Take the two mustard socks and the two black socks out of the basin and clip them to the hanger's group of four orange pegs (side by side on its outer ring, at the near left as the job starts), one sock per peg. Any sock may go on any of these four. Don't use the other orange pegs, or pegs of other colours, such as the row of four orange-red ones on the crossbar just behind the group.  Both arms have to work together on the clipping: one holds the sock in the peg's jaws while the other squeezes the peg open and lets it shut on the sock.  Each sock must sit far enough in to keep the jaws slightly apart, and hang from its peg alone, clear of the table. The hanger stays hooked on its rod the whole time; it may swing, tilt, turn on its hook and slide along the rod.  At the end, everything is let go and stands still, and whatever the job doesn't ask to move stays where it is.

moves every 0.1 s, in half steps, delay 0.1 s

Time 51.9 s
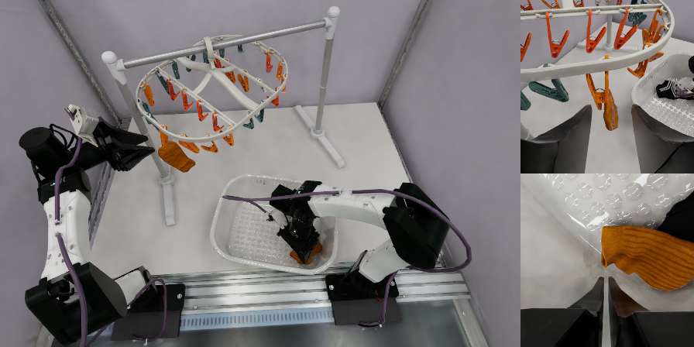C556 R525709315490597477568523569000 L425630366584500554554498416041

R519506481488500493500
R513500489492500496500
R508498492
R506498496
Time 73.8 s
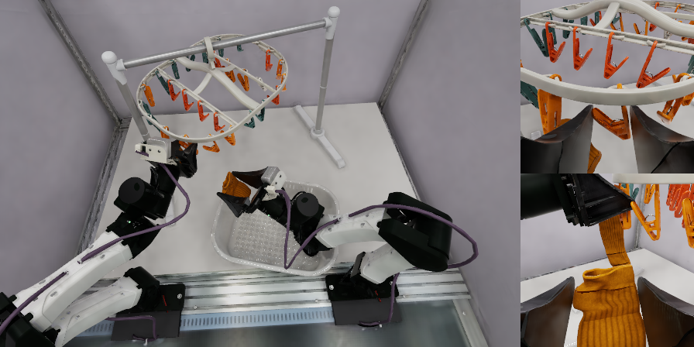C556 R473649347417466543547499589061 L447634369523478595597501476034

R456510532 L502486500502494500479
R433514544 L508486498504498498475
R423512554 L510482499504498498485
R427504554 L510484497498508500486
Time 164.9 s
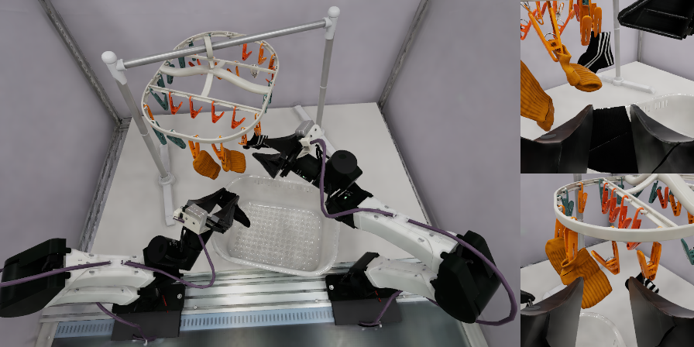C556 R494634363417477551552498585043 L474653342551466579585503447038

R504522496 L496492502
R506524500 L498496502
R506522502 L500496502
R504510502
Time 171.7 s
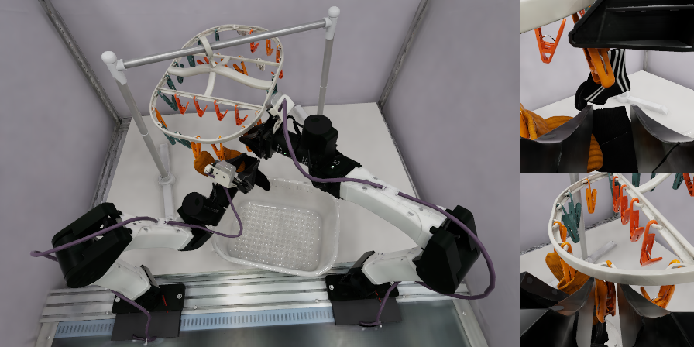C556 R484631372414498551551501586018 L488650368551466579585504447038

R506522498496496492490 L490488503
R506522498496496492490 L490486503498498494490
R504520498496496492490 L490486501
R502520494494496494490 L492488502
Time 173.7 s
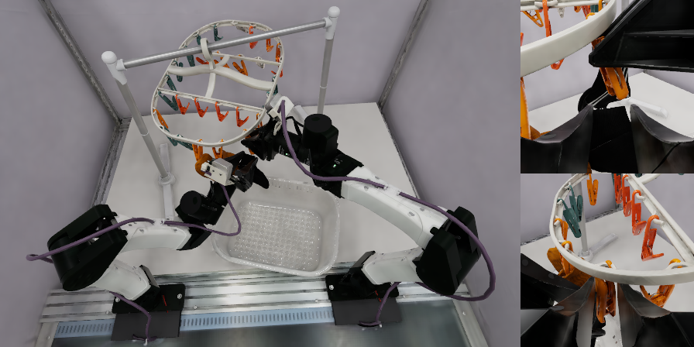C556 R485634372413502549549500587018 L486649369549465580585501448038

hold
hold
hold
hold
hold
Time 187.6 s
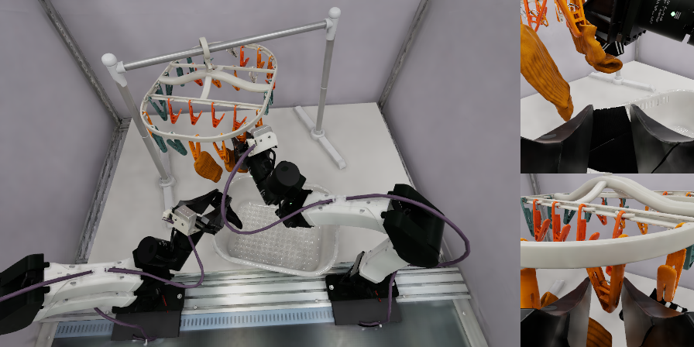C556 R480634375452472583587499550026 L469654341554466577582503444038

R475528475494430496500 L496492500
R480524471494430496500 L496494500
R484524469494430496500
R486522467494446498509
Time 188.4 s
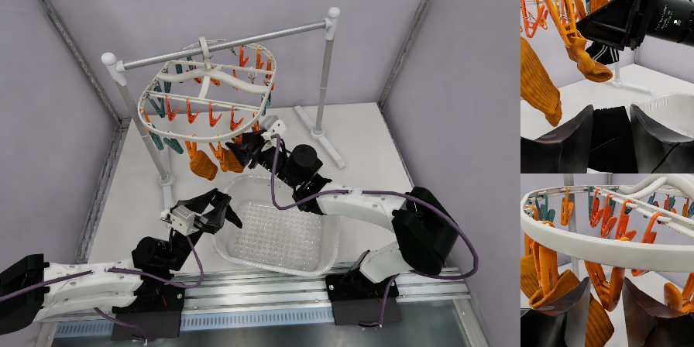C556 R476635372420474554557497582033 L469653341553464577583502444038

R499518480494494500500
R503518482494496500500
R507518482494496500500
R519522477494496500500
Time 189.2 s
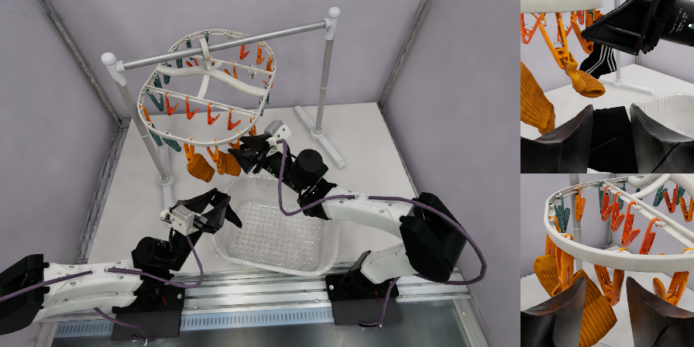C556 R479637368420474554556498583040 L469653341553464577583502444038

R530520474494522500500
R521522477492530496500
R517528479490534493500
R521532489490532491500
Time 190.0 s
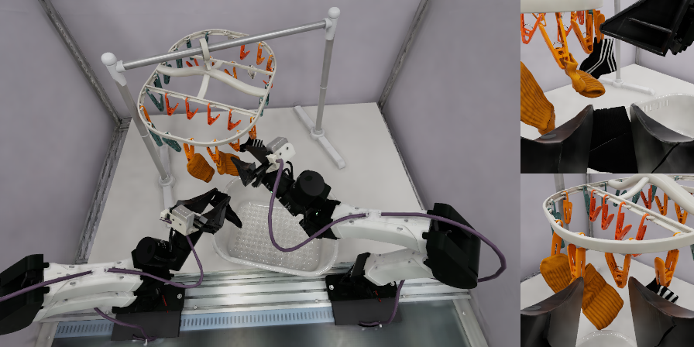C556 R482635359433474570572500569042 L469653341553464577583502444038

R513526511496554496500
R514514509498548498500
R514500507500534502500
R525488511500522506500
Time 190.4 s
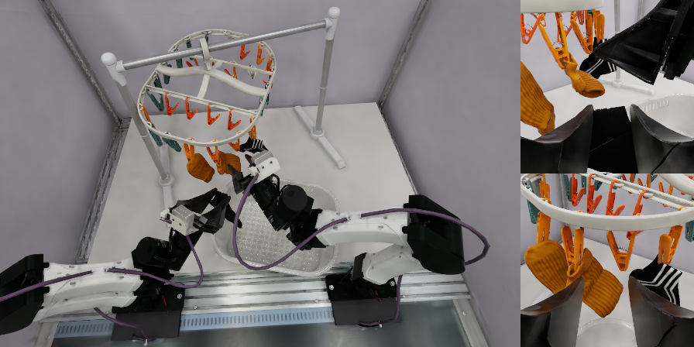C556 R480641358448478582585496553042 L469653341553464577583502444038

R523484511502514508500
R514490507500508504500
R508492504
R504494502
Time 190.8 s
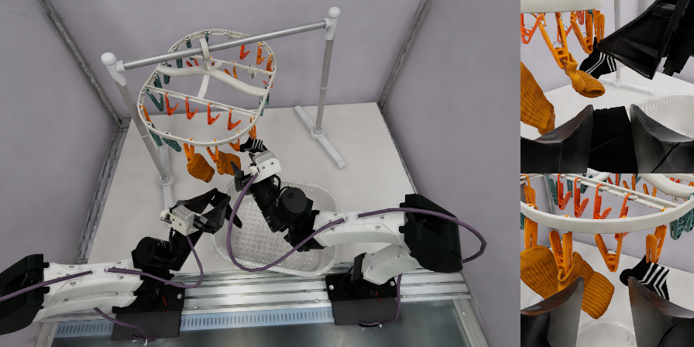C556 R483639359453477585588497548042 L469653341553464577583502444038

hold
hold
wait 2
R496500502504506502500
R492502506506516502500
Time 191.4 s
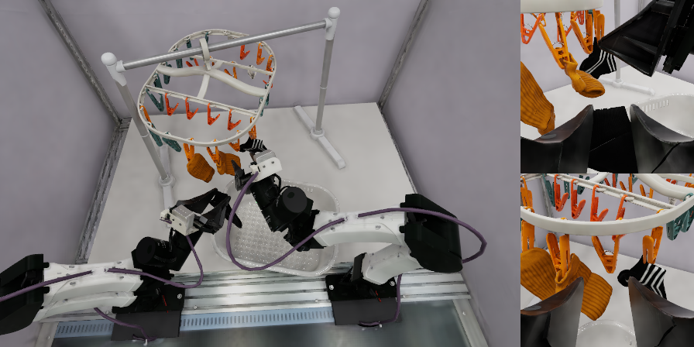C556 R483639360454477586588498547042 L469653341553464577583502444038

R487504511508524504500
R483512511508528502500
R487510509508528502500
R493502510510530505500
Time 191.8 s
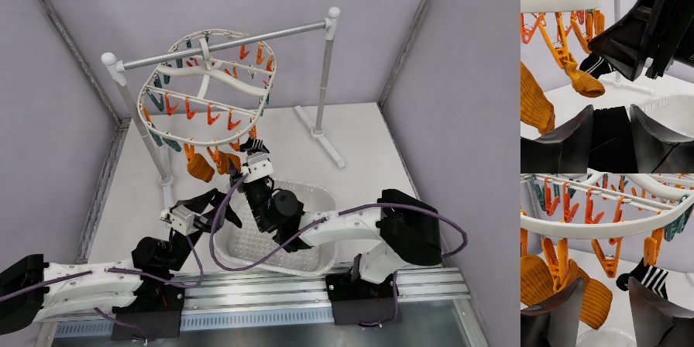C556 R481640362463473589593497537042 L469653341553464577583502444038

R497492522508522504500
R496488530504514502500
R501492526502508500500
R498494528
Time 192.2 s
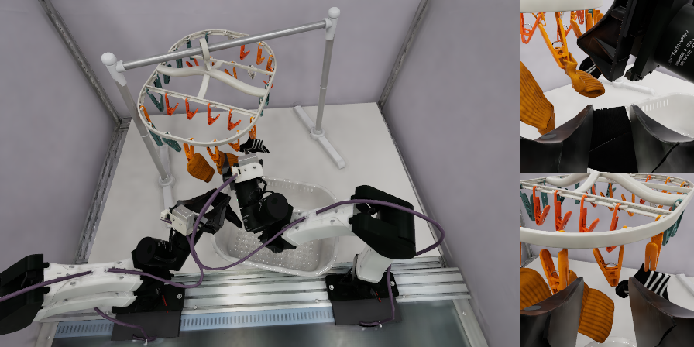C556 R479638364473469591596499528042 L469653341553465577583502444038

R494506530
R488510531498500492500
R485518525499498490500
R479522521497496490500
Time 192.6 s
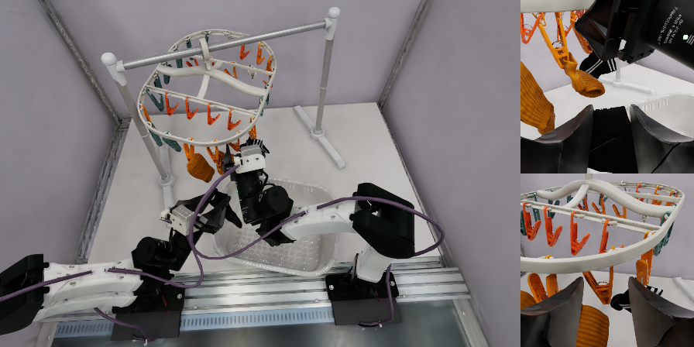C556 R480634368477467592597502525042 L469653341553465577583502444038

R475522519499494490500
R475520521499494490500
R477518521499494490500
R477518519499492490500
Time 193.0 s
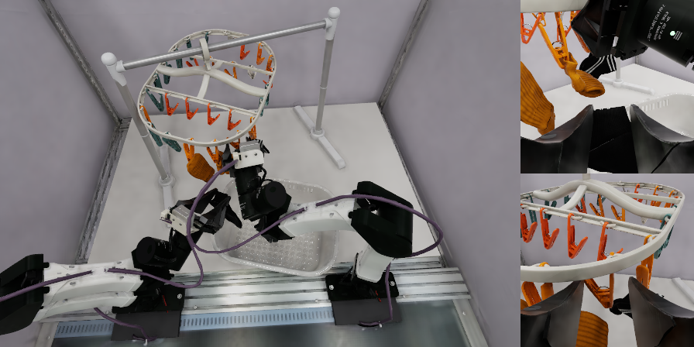C556 R480634370478468592597502524042 L469653341553465577583502444038

R477518517499492490500
R477518513498492492500
R479520511498494492500
R480520507498494492500
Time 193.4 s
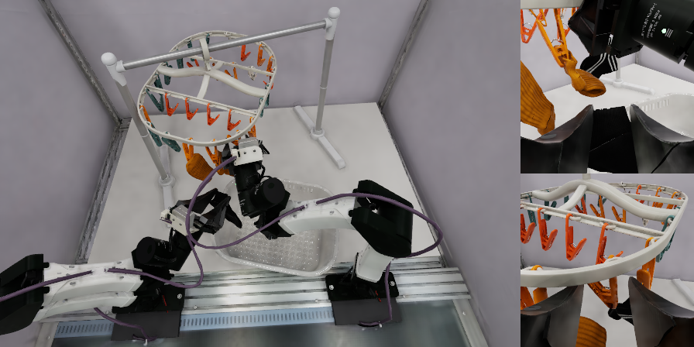C556 R480634371478468592597501524042 L469653341553465577583502444038

R482520507498494492500
R482520507498494492500
R484520507498494492500
R486518505500494492500
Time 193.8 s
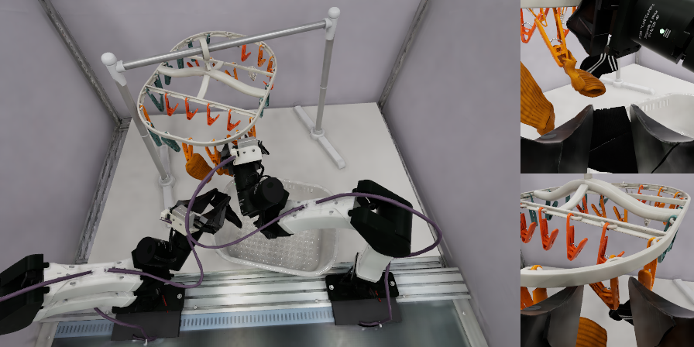C556 R479634372477469592597500525042 L469653341553465577583502444038

R490514503500496494500
R494508500
R498506500
hold
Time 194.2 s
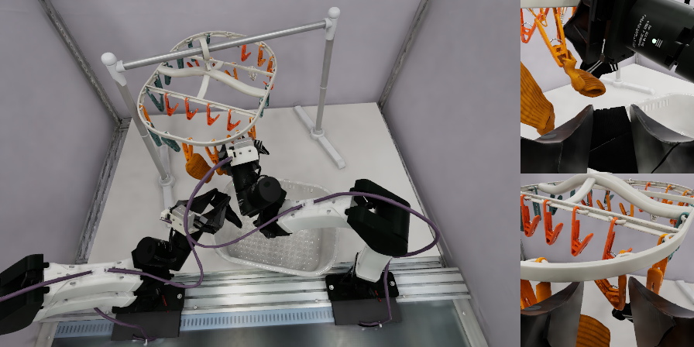C556 R477636372474469591596498527042 L469653341553465577583502444038

hold
hold
hold
hold
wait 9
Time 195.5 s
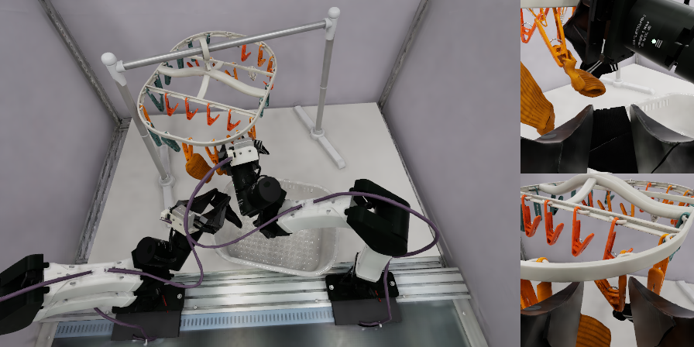C556 R477636372474469591596498527042 L469653341553465577583502444038

hold
R504506502496508498494
R508508504494516498494
R508506504496518500488
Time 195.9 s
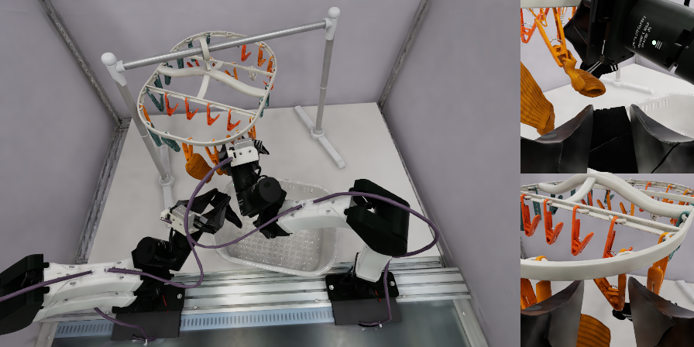C556 R477637373474470592597498526040 L469653341553465577583502444038

R508498504498518500491
R506484500500512504488
R504472498502508506493
R502466496502504508495
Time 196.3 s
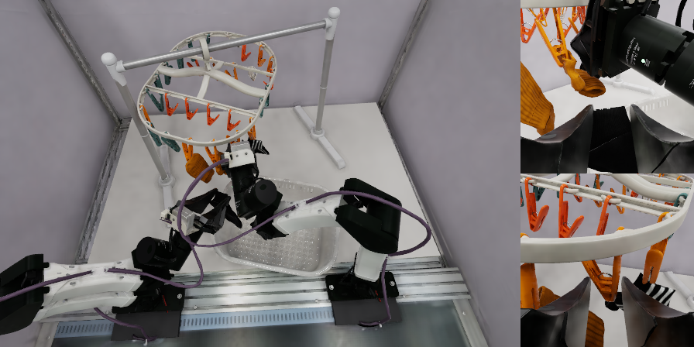C556 R478641374480473594598494519026 L469653341553465577583502444038

R500466496502504508500
R496468494502488508500
R494468492502472508500
R493470490502458506500
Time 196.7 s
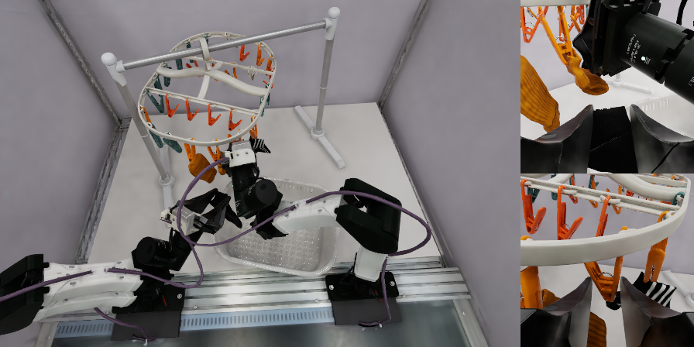C556 R479641374481473594598495519025 L469653341553465577583502444038

R493474488504448504500
R491484487502444504500
R481496485500440500500
R475506481498436498500
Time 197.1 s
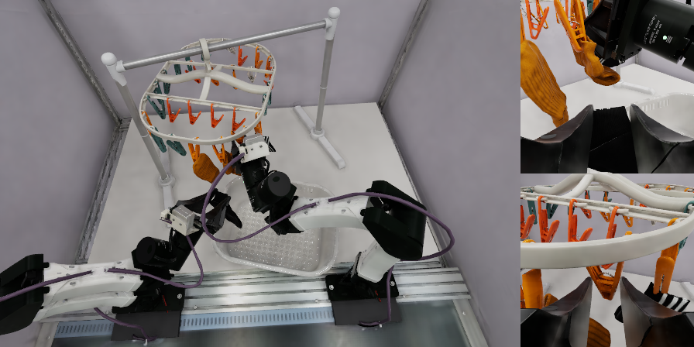C556 R480637374465470589593498536024 L469653341553465577583502444038

R473506476498434498500
R477504475498434500500
R478502473498434500500
R480500469498434500500
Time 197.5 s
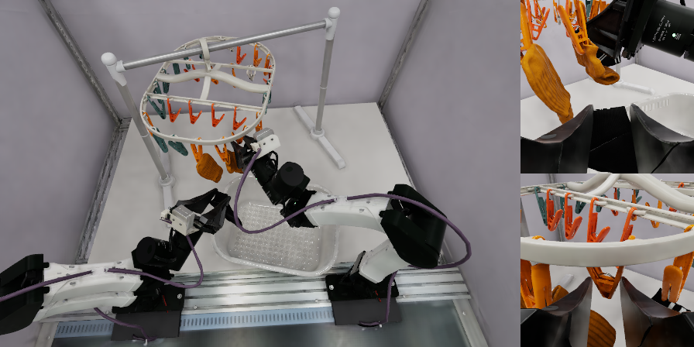C556 R479637374444471577581498558024 L469653341553465577583502444038

R480500465498434500500
R484500463498436500500
R486500461498436502500
R488498461498450502504
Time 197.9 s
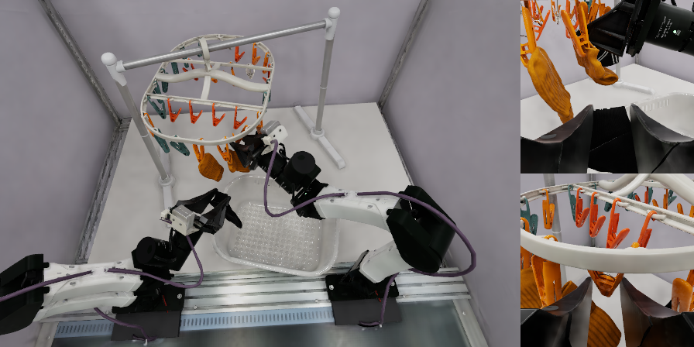C556 R478638374426472561564498577024 L469653341553465577583502444038

R488496463498464502500
R486494463498478502514
R490494467498486502512
R495492478498510502516
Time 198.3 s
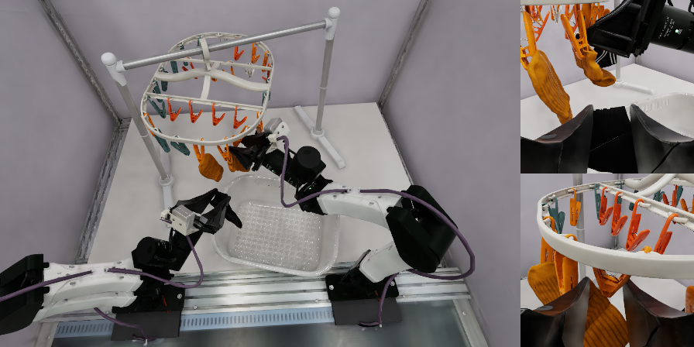C556 R477638371417472549551499586034 L469653341553465577583502444038

R499492484498528502509
R503490488498544502506
R512492499498558500500
R523494513498566500500
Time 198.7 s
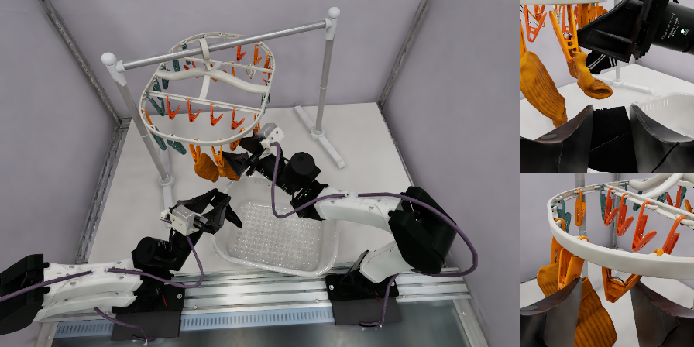C556 R474637368421472555557499582046 L469653341553465577583502444038

R529494520498572498500
R531492524498574498500
R529486526500574500500
R527474522502556504500
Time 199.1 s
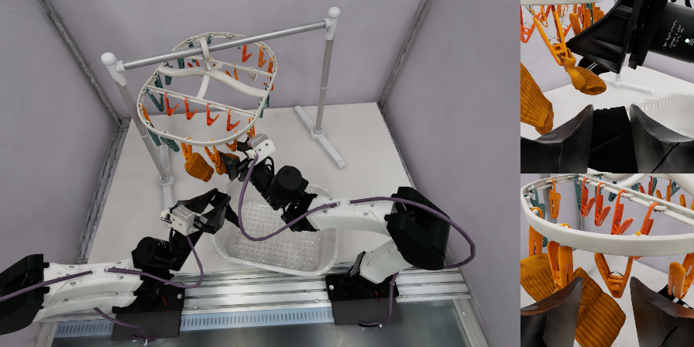C556 R474640368438476575578497563046 L469653341553465577583502444038

R529468518504538508500
R527466512504524508500
R518466505503514510500
R508468502504508508500
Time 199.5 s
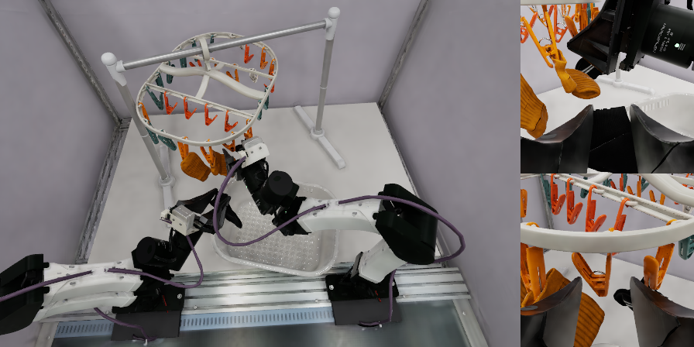C556 R477640371453476585588496547046 L469653341553465577583502444038

R504470498504504508500
R500474496504502506500
R498484496
R498492496
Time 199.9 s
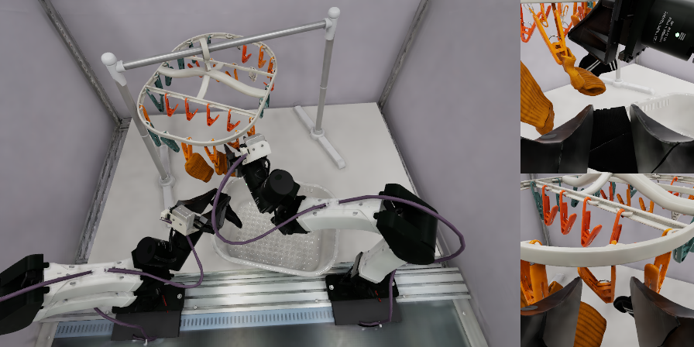C556 R478637371457473586590498544046 L469653341553465577583502444038

hold
hold
hold
hold
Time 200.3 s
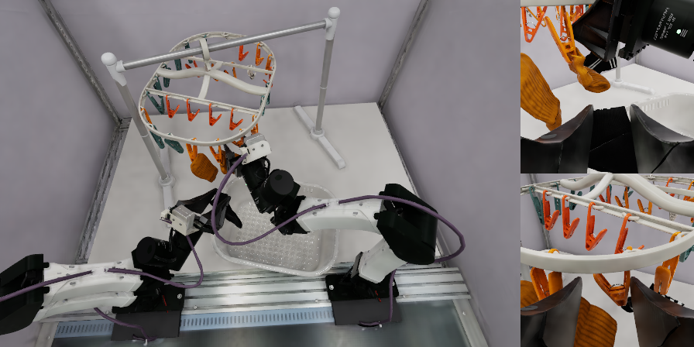C556 R478636371457473586590498544046 L469653341553465577583502444038

hold
hold
R506498504498496500493
R511494511498492500493
R513494511500492500482
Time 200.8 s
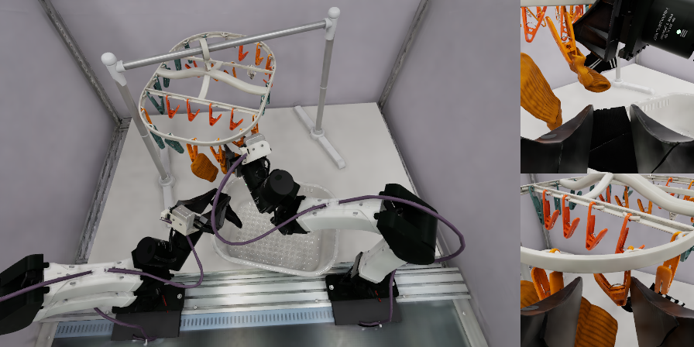C556 R478636371456473586589498545042 L469653341553465577583502444038

R514494509500492502486
R512500509500496500474
R508506508498496500482
R508506508498496500476 L521498515500502500490
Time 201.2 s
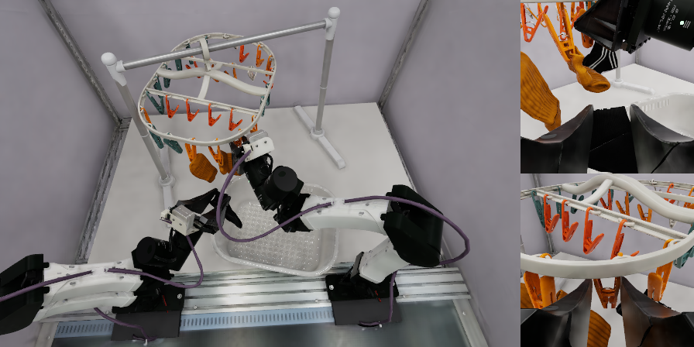C556 R479634371455472585589498546020 L469653341553465577583502444038

R510506509498496500484 L544496531500506500490
R512504505492488496485 L559488547500506498490
R514502501488478493485 L565474558502508494490
R514502499485468489485 L551452561507506484490
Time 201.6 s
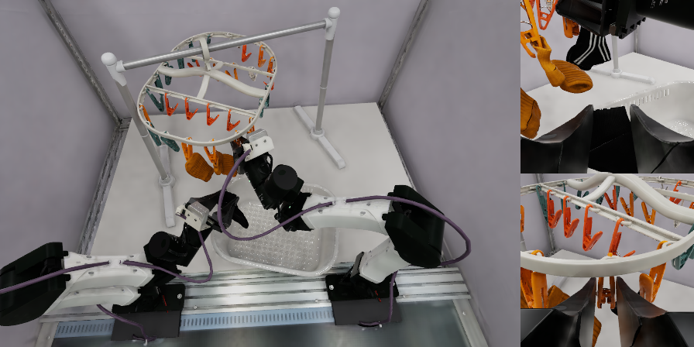C556 R479635372452475584587497549016 L475659346557472577582507443038

R512504495483464489490 L538440562509506478490
R504512492481460487490 L534448564509506480490
R497516490481462487490 L531456560507506482490
R491518489483466487490 L525458546507504482490
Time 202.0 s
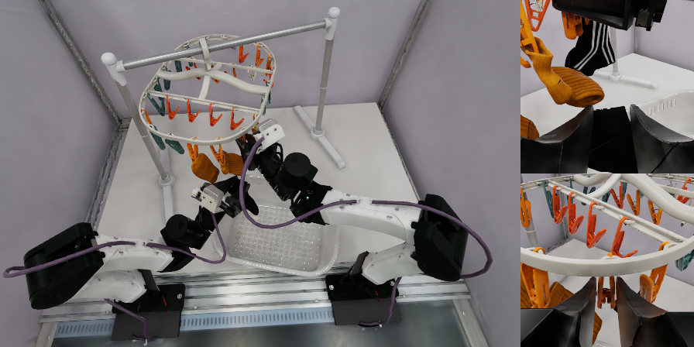C556 R482633372440482578580496560016 L482658356557472577581506442037

R493516488483466489490 L516456539507504484490
R497514488483468489490 L506454534507504484490
R501512490482472491490 L500456536507502486490
R501508490486478493490 L500462528507502486490
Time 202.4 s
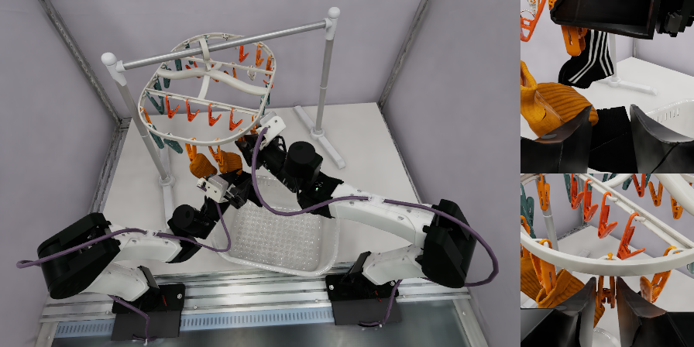C556 R482634371429491570570495571016 L484657361558470576581504441037

R499508488486478493490 L503466522505502488490
R501510488484476493490 L503464522505502490490
R505510488484474491490 L499458524507500488490
R505510490486480493490 L499456522507498490490
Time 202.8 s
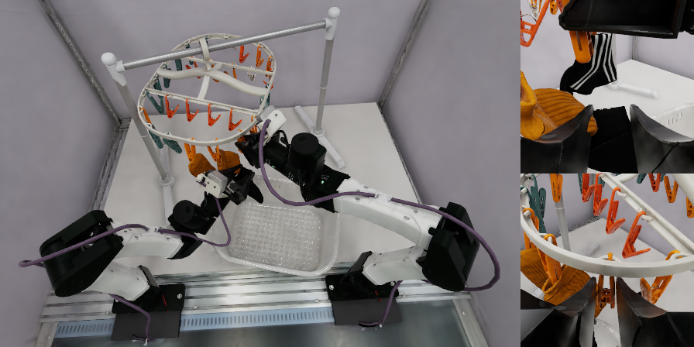C556 R481634370422497563563496577016 L484656363558469575580504440037

R505510490490486497490 L499460518504500492490
R501508490492490500490 L501464514502500492490
R502510492492494500490 L499468514502498492490
R502510492492494500490 L497468512502498492490
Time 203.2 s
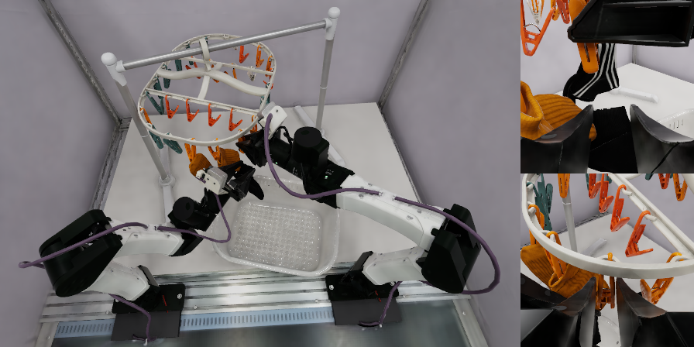C556 R482634370419499559559497581016 L485654365558469575580504440037

R504510494492496500490 L495468510504498492490
R504510494494496500490 L495466510504498492490
R502510496494496498490 L495464510505498490490
R500512496 L495468510505498490490
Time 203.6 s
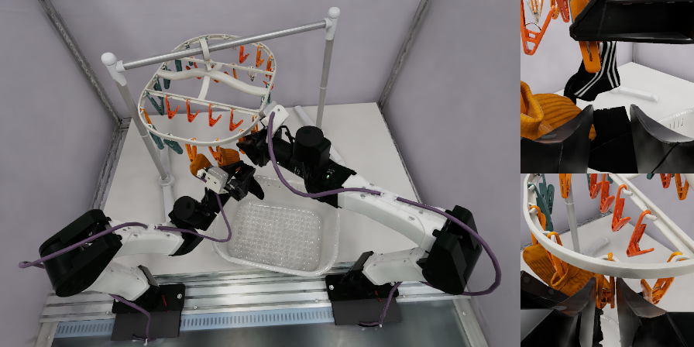C556 R482634369418499558558499582016 L485653365558468575580503440037

R498512498 L494478506502498494490
R498508500 L496490502
R498504500 L498496500
hold
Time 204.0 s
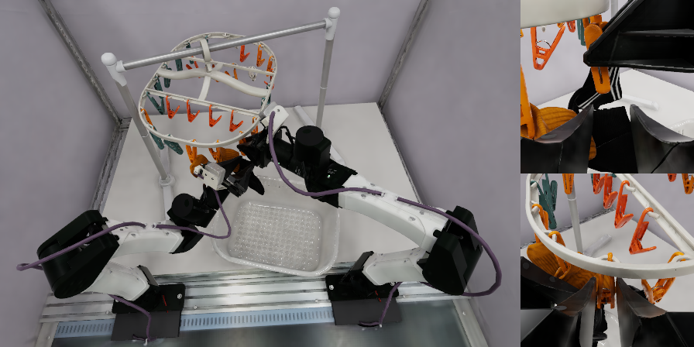C556 R482635369418501557557500582016 L484650366556466575580502440037

hold
hold
hold
hold
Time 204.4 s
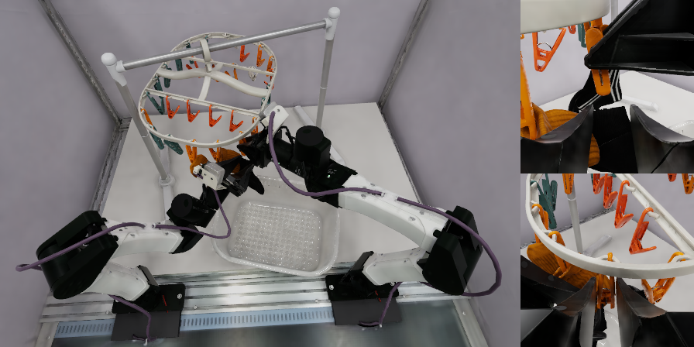C556 R482635369418501557557500582016 L484650366556465575580502440037

hold
hold
hold
L500504502
L500504502
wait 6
L496496506
L493490510
L494482508
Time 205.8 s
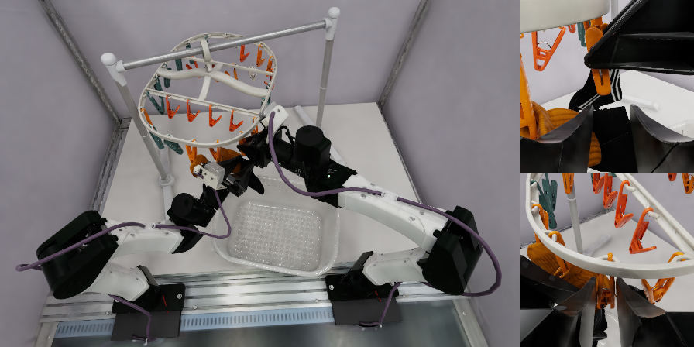C556 R482635369418501557557500582016 L484650366556466576581502441037

L498476502
L500476494
L500478492502506496490
L500482492502504496490
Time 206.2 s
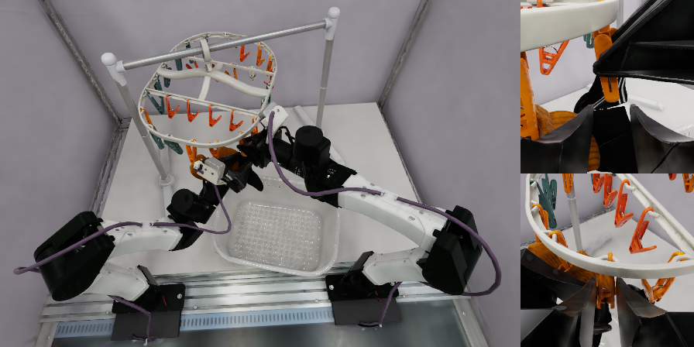C556 R482635369418502557557500582016 L483649368555467577582502442037

L500486492502504498490
L500486492504504498490
L500486492504504496490
L500484492504504496490
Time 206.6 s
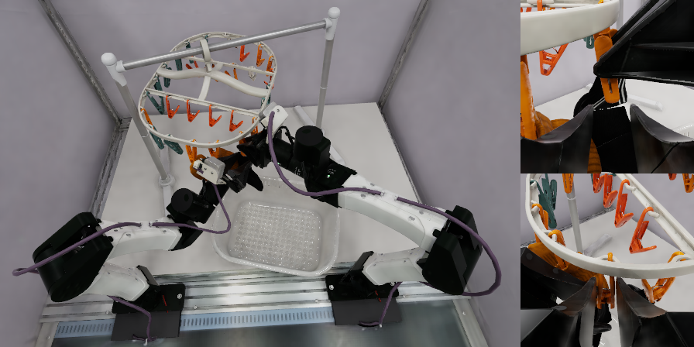C556 R482635369418502557557500582016 L483649368556468577581502442037

L498486494
L498488494
L498494496
hold
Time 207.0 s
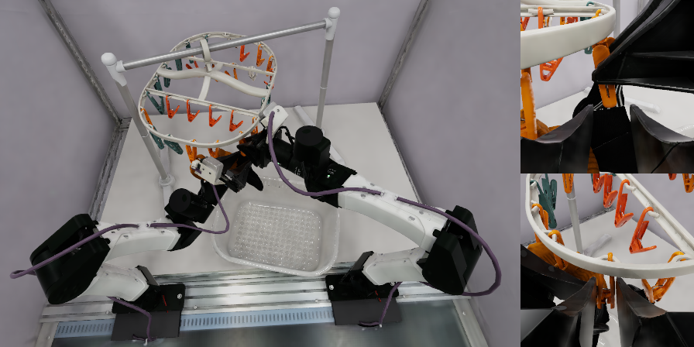C556 R482635369418502557557500582016 L483647367556466575580502441037

hold
hold
L500502500
L500502500
L500498500
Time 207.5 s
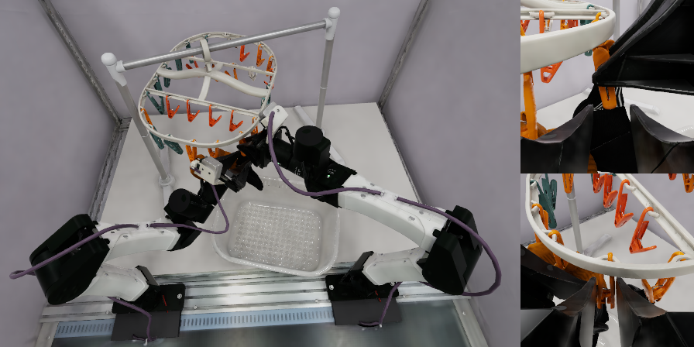C556 R482635369418502557557500582016 L483646367556465575580501440037

L500492500
L500486500
L500482500
L502478502
L502480502
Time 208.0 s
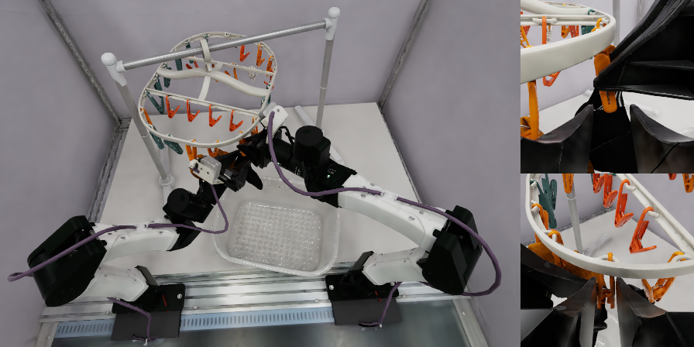C556 R482635369418502557557500582016 L483644367556464575580501440037

L504482504
L502482502
L502484502
L502490502
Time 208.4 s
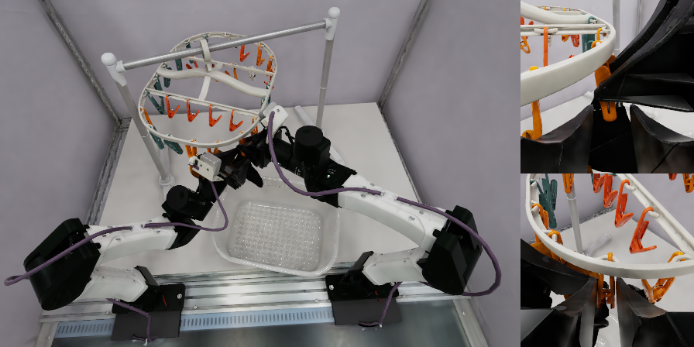C556 R482635369418502557557500582016 L483642367556465575580501440037

L500492502
L500492500
L500492500
L500492500
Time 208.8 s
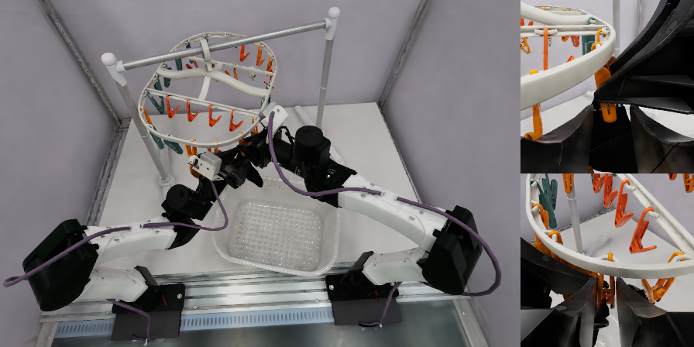C556 R482635369418502557557500582016 L483642367556465575580502440037

L500492500
L500492500
L500494500
L500496500
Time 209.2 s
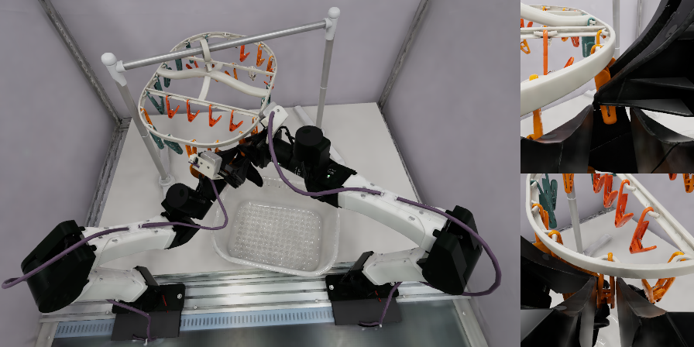C556 R482635369418502557557500582016 L483642367556466575580502440037

hold
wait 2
R502500500500500500514
R500500500500500500507
R500500500500500500506
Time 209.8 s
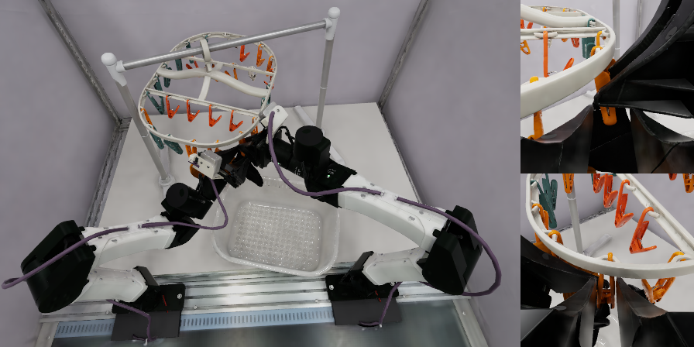C556 R482635369417501556556500583025 L483641367556466575580502440037

hold
hold
hold
hold
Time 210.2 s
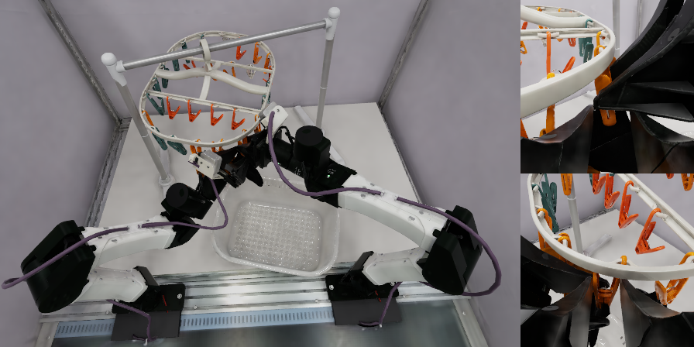C556 R482635369418502557557500582024 L483641367556466575580502440037

R500500500500500500507
R500500500500500500507
R500500500500500500506
hold
